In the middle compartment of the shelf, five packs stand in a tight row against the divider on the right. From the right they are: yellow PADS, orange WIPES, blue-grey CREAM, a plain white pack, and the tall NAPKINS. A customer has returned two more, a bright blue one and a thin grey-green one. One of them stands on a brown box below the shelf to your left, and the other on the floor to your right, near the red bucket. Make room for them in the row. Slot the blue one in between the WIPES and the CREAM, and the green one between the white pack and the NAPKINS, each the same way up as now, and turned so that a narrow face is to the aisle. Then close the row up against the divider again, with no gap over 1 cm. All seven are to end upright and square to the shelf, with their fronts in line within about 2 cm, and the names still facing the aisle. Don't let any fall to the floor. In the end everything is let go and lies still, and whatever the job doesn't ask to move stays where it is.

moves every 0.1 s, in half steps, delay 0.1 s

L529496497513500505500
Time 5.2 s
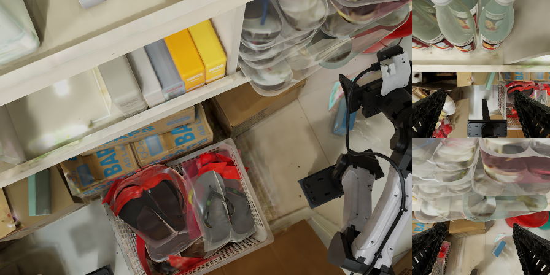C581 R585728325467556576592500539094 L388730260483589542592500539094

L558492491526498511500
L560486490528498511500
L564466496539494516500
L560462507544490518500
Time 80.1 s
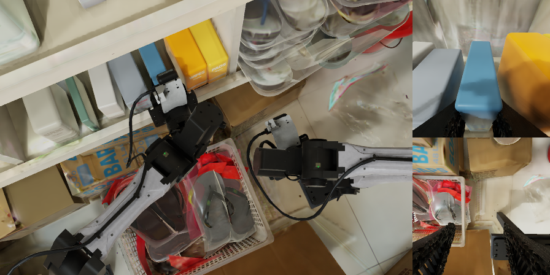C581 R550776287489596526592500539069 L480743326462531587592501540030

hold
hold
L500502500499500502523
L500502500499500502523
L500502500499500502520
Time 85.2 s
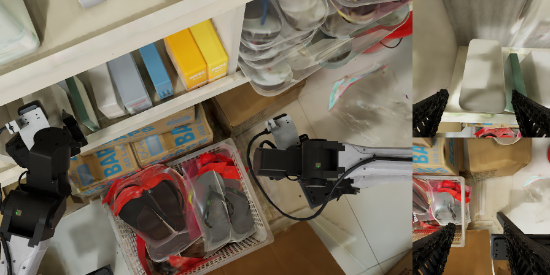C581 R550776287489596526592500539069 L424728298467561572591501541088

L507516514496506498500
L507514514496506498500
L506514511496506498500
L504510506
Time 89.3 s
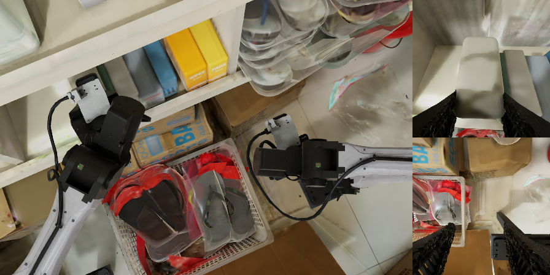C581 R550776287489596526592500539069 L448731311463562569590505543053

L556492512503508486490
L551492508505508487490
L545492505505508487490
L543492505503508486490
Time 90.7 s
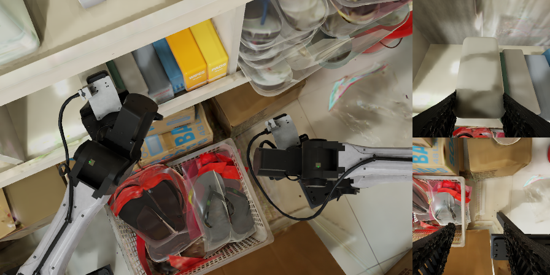C581 R550776287489596526592500539069 L453731312465563570591503542053

L497492497500504500490
L497492497500504500540
L497492497500504500540
L494492498502502501534
L471496492500496511500
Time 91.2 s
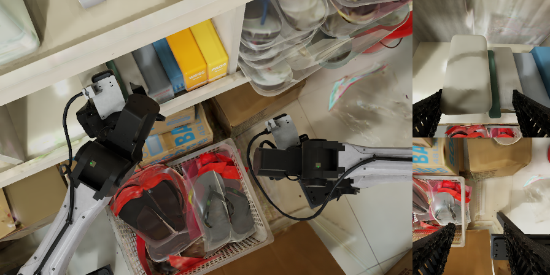C581 R550776287489596526592500539069 L457731312472564572593497538093

L464496492499494513500
L465496490499494513500
L467498491498494510500
L469498492498494510500
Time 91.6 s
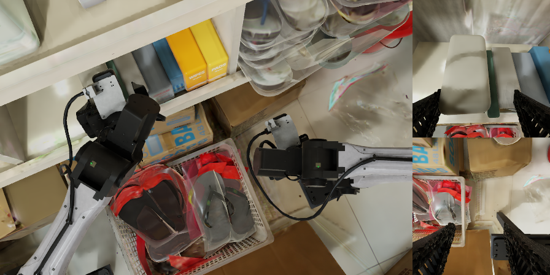C581 R550776287489596526592500539069 L457731312473564572593498537094

L473498491498494510500
L475498492499494508500
L481492477499494508500
L488488461500496506500
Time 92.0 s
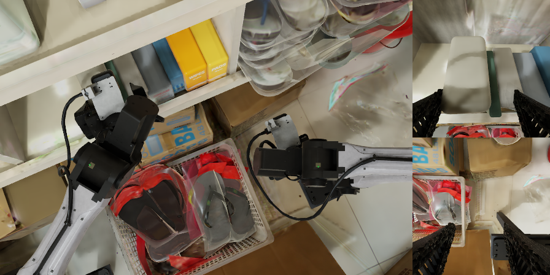C581 R550776287489596526592500539069 L455729311471563572592499538094

L495484448498496506500
L499484439496496505500
L513488430498496506500
L517494427498496506500
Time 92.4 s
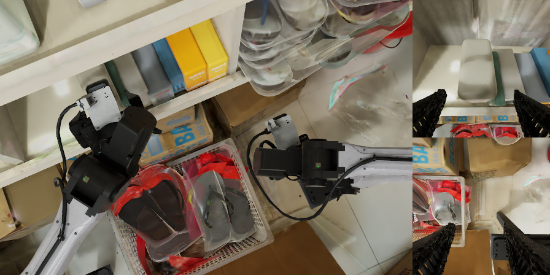C581 R550776287489596526592500539069 L457725304471560574593499537094

L514498432498496506500
L509500441500494506500
L502502451500492506500
L502506458498492506500
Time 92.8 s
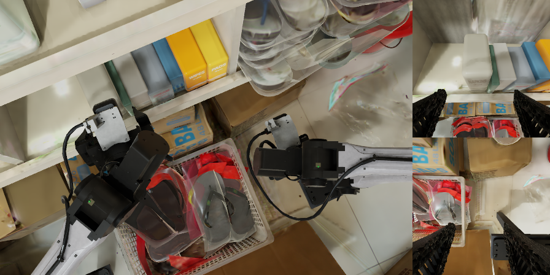C581 R550776287489596526592500539069 L460722296471558576593499537094

L502508464498492506500
L500508468497494507500
L499506470497494507500
L497506471497494507500
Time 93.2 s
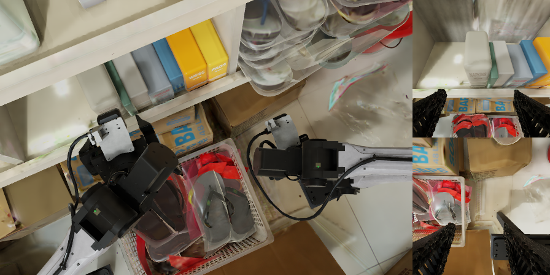C581 R550776287489596526592500539069 L461722293469557576593499538094

L497504471498494506500
L498504473498496506500
L496504479498496506500
L494506483498496506500
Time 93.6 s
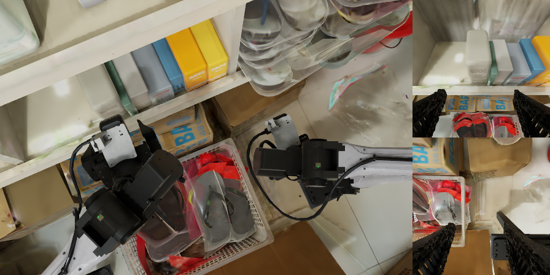C581 R550776287489596526592500539069 L462721291469556577592499538094

L493510486495496507500
L494512487495496507500
L494510487495498507500
L494510487495498507500
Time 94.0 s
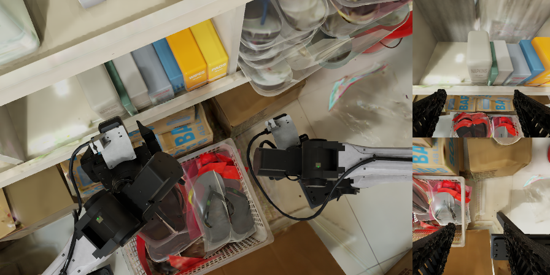C581 R550776287489596526592500539069 L462721290468556576592499539094

L496510490496498505500
L496508494
L497506497
hold
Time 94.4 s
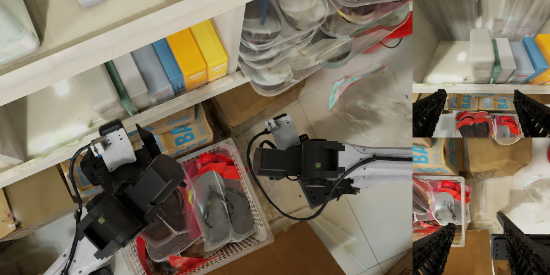C581 R550776287489596526592500539069 L461722289467557575592501540094

hold
hold
hold
hold
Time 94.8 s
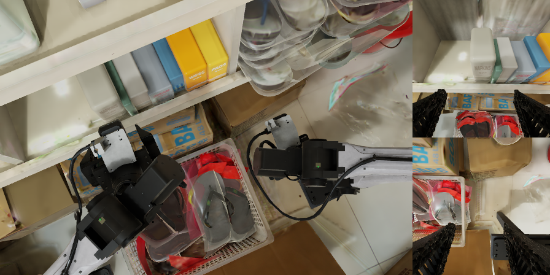C581 R550776287489596526592500539069 L461722289466557575592502540094

hold
hold
hold
hold
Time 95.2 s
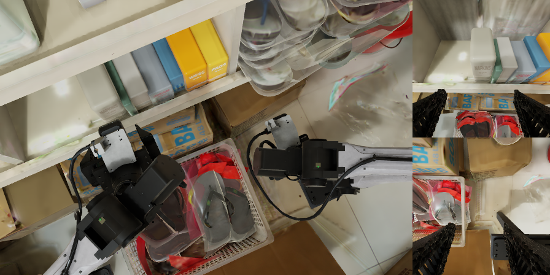C581 R550776287489596526592500539069 L461722289466557575592502540094

hold
hold
hold
hold
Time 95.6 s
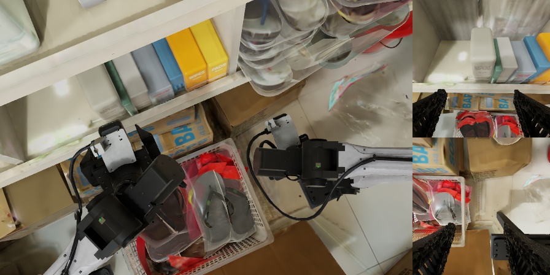C581 R550776287489596526592500539069 L461722289466557575592502540094

hold
hold
hold
hold
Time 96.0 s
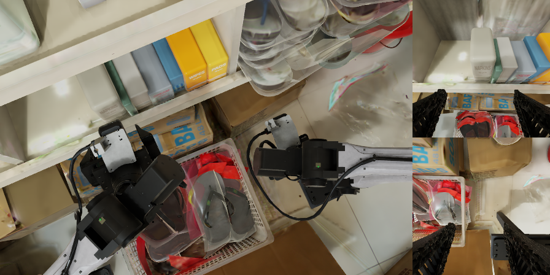C581 R550776287489596526592500539069 L461722289466557575592502540094

done
